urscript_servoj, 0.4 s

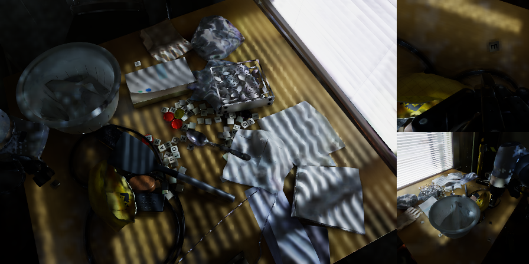R joints -3 1 8 -155 -4 158 19, 411 37 112, 2 -2 -100, 16 99 -2, 0. Camera 465 -397 768, 34 31 -89, 64 -77 -3
servoj([-0.0465, 0.0181, 0.1319, -2.7041, -0.0745, 2.7543, 0.3257])
rq_move(254)

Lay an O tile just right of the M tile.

servoj([-0.1761, 0.1512, 0.0032, -2.4367, -0.0071, 2.6186, 0.2876])
rq_move(255)
